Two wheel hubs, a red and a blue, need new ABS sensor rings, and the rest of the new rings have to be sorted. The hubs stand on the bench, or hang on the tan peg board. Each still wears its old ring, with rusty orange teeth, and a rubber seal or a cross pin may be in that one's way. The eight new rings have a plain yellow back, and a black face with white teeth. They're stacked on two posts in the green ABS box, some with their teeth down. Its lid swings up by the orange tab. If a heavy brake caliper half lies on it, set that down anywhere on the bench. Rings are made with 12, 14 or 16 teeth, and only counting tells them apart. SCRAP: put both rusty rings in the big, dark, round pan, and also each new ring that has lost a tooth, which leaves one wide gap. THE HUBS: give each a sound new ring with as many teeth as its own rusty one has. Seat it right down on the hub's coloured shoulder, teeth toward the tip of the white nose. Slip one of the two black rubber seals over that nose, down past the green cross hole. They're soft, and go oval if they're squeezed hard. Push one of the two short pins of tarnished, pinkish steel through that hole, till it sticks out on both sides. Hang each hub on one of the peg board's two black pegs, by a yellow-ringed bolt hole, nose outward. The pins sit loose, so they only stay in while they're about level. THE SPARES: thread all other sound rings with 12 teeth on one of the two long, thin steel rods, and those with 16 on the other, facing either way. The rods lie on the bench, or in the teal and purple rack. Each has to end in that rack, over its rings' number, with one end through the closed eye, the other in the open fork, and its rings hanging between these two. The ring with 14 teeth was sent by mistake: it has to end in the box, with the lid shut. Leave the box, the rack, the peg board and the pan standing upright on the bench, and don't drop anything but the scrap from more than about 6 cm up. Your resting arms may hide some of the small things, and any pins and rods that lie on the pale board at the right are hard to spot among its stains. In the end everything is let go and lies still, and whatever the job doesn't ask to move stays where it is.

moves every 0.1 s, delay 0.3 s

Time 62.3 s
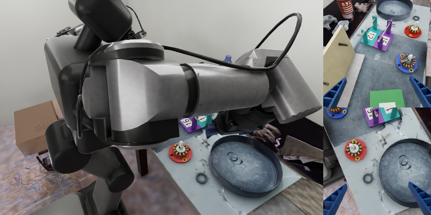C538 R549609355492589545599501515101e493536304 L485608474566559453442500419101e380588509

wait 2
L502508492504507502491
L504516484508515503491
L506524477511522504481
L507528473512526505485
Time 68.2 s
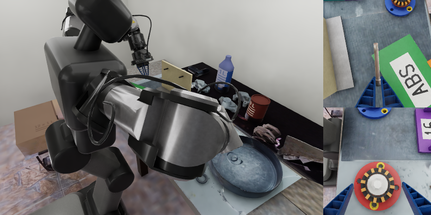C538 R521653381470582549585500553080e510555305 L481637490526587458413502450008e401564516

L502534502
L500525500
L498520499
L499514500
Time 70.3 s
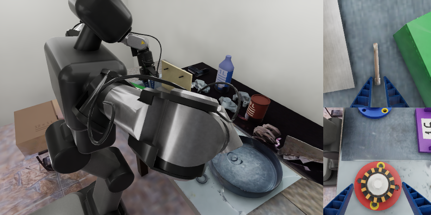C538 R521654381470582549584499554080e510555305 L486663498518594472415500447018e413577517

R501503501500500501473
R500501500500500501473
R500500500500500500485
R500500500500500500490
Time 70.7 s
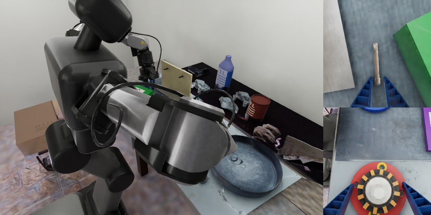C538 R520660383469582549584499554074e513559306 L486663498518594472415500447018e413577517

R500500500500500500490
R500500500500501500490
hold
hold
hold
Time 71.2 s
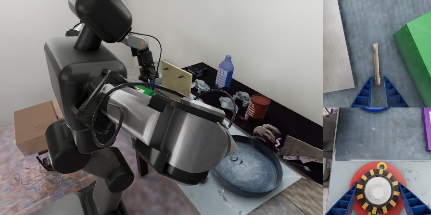C538 R520660383469582549584500554064e513560306 L486663498518594472415500447018e412577517

hold
R500493500 L499484499498501500500
R500486500 L497467498496503499500
R501463501 L493450497491510495510
R502443501 L486443494485516492510
R519453500500504498490 L478450492484513489515
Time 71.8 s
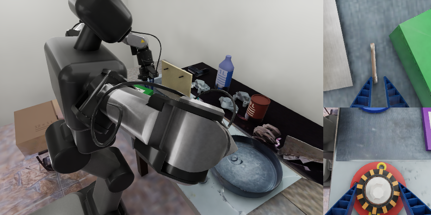C538 R520659383469582549585500553064e512558306 L485659497517594469415498448018e411575517

R533471498500509498490 L472460488485511488510
R536485497501510499490 L470481487489507489511
R534491497501509499490 L474495487493502490506
R532494497500509499490 L473502486494500491509
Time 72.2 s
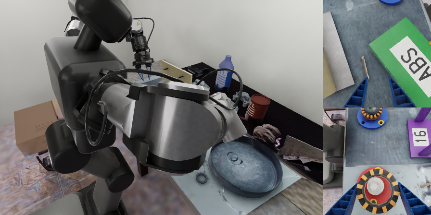C538 R523642382471582550587501549064e507550305 L478638493521582447406502467034e402568516

R532494498500510500490 L474501486494500490506
R532496498501510500490 L474507487496497490509
R532498498501510499490 L475513488499495490506
R532499497500510499490 L474516487500494491509
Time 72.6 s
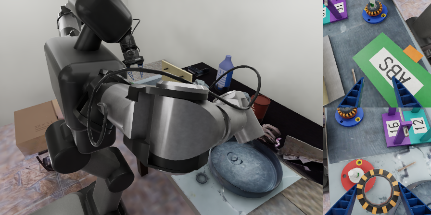C538 R537638380479582553593500536064e507550305 L467635488531571437405515471046e388561512

R533500497500509500490 L474515486499494491506
R538508497501511500490 L475516487499494491508
R543516497501513499490 L478517488500493492506
R533533497500510500490 L487510492500495496500
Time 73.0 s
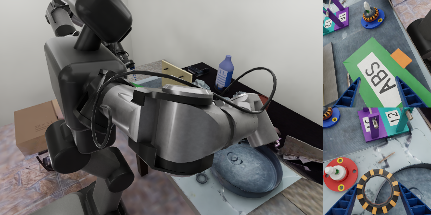C538 R550638379487582556598500521064e510553306 L458639482546564438411532467057e380551506

R521546498500507500490 L495503497
R508543499500503500490
R502534499
R501517500500500500514
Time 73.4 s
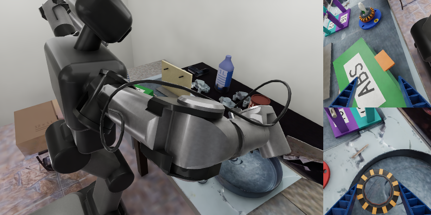C538 R565647377497581558600499506064e515560308 L451644478556559442417540461064e378547503

R500506500500500501513
R501500501500500500509
hold
hold
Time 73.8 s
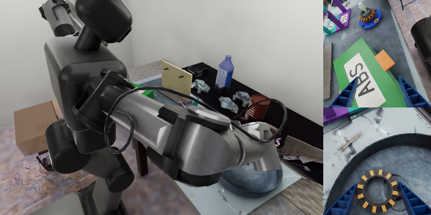C538 R566659377498582558600500504071e518567310 L451644478556559442417540461064e378547503

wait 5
L506508493
L512515486
L514514483
L513512486
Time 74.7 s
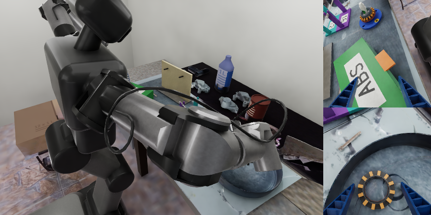C538 R567659377498582558600500504075e518567310 L452645478557559442418541461064e378548504

L507501491499500500500
L502490495
L500482499499499501490
L500478499498498502490
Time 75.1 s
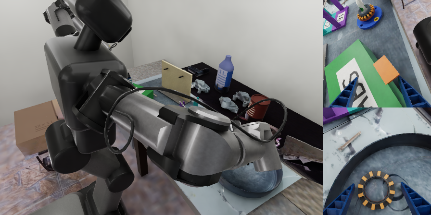C538 R567659377498582558600500504075e518567310 L456650473556559442417540460064e379553506

L504470503498498502483
L506463506498498502488
L511462512497497503483
L513464517495495504488
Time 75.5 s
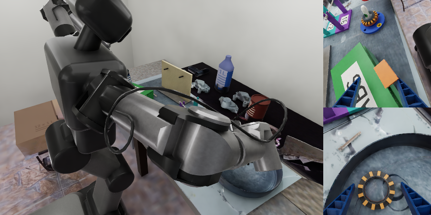C538 R567659377498582558600500504075e518567310 L456643473556559442417536457053e378548504

L517469524496495504489
L520474528495495505494
L523482532495495505500
L524489534495494505500e511519517
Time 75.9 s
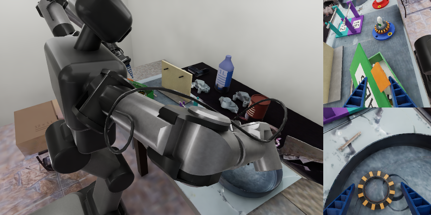C538 R567659377498582558600500504075e518567310 L460628478556559442419528449032e377541500

L524498534495494505500
L523505533495495505500
L519508526496496504500
L516507520497496502500
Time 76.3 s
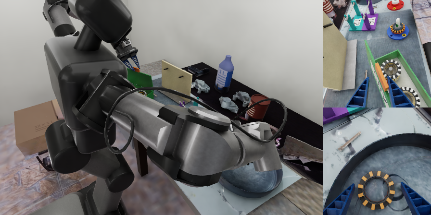C538 R567659377498582558600500504075e518567310 L469622492556559442422516440028e380547504

L510506512498498501505
L507504507499499501505
L504502504499500500506
L502501502
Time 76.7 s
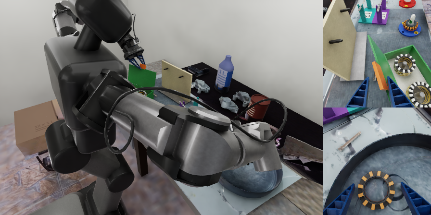C538 R567659377498582558600500504075e518567310 L476625502556559442425507434029e384560511

hold
hold
hold
hold
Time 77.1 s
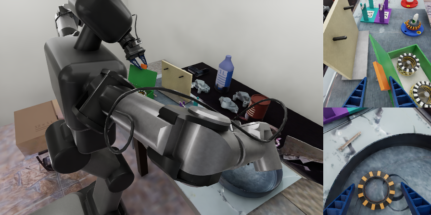C538 R567659377498582558600500504075e518567310 L477627504557558442425506434035e386563512

R496482502501499500500 L494493506
R492465505501498500500 L488487512
R478453515503494501495 L486484516
R463451525505489502495 L486485515
R454460531506487502494 L492491509
R451471533506487502500 L498498503
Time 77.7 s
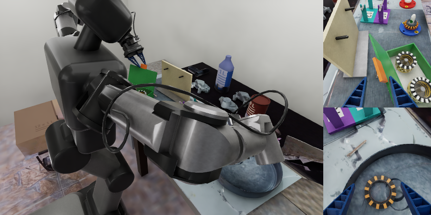C538 R563650379495581559600501507075e516562309 L474623506556558441425506434036e385561512

R445485536507485503500
R442494538507484503500
R439498539507484503500
R439498540508484503500
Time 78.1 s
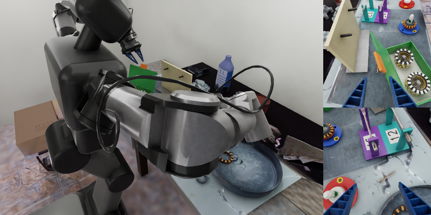C538 R544635392481575564597503525069e513556307 L471620510556559442425507434036e384559511

R440504539508484503494
R442509538507484504494
R444520536507485504492
R447529534507486503495
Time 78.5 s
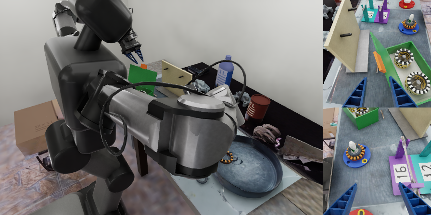C538 R520635409464567565588502547067e517562310 L471620510556559442425507434036e384559511

R458528524504489503495
R471522516503493503500
R488512508501497501500
R496505501
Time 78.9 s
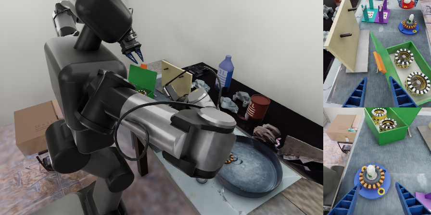C538 R498643423448559562577500564058e525576319 L471620510556559442425507434036e384559511

hold
hold
hold
R496514504
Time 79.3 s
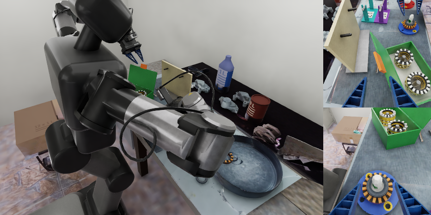C538 R493647427445557561574500568056e527582323 L471620509556559442425507434036e384559511

R491526509
R491520507
R495509502
R499503500500501501482
R500502500500501501482
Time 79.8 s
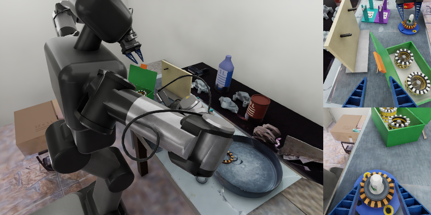C538 R491653429445558560573499568056e528585325 L471620509556559442425507434036e384559511

R500501500500500500490
hold
hold
hold
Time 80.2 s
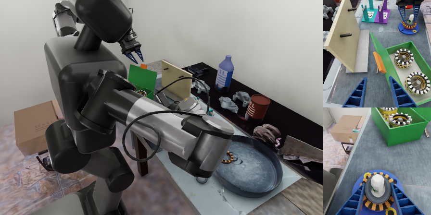C538 R490655429445557561574500567041e528587326 L471620509556559442425507434036e384559511

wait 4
R500496500
R500491500
R500476500
R501464501
R502468501
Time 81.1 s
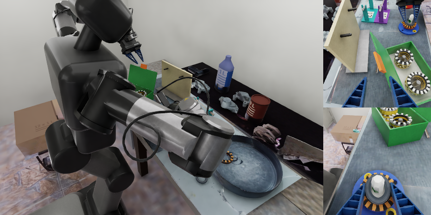C538 R490654429444557560574500568040e528586326 L471620509556559442425507434036e384559511

R502477501
R502488485500502500500
R502493470500503500500
R503505459499506500500
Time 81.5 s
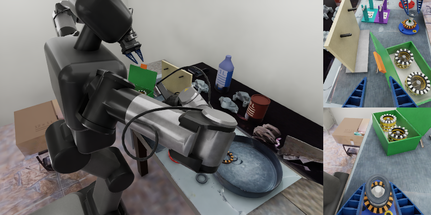C538 R490643429444557560574500568040e528580323 L471620509556559442425507434036e384559511

R504512456500507500500
R502526458499509501500
R502536463498510502500
R500534473498508502500
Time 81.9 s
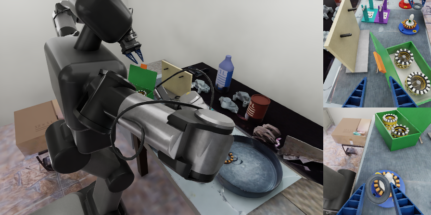C538 R491641417448557564576498564040e522573314 L471620509556559442425507434036e384559511

R501529482498507501500
R500524492499504501500
R499524497
R501517500
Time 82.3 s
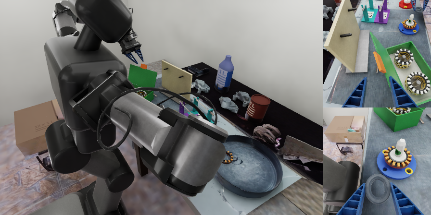C538 R492654405455557569583499556040e515570307 L471620509556559442425507434036e384559511

R501510500
R500504500500500500516
R500501500500500500516
R501500500500501500509
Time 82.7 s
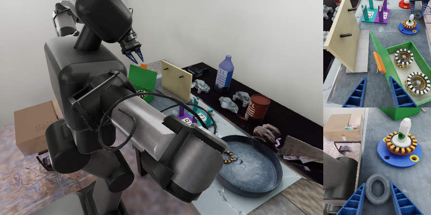C538 R492661403456557569584500554040e515575307 L471620509556559442425507434036e384559511

hold
hold
hold
hold
